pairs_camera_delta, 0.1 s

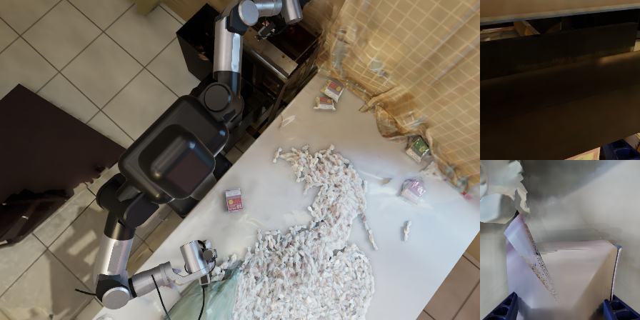R -160 413 1334, 2 30 96, -98 18 -4, 61. L 139 -613 1398, -20 -11 97, -69 -69 -22, 58. Camera 1411, 0 -20 -98

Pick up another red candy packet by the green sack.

R: rotation rx=+0.1 ry=-0.1 rz=+0.0 grip=-41 | L: position x=+2 y=+0 z=-7 rotation rx=+0.0 ry=-0.1 rz=+0.0 grip=-1
